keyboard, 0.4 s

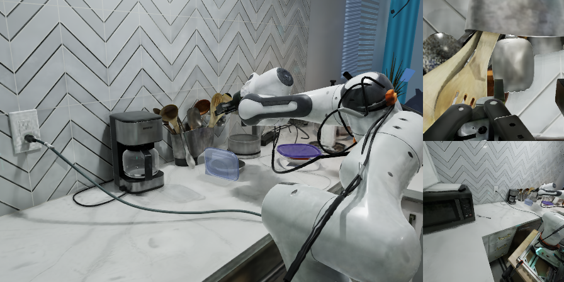R 41 250 1334, -55 46 70, -79 -1 -62, 46. Camera 483, 0 26 96, 100 0 0

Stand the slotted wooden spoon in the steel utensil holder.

esc
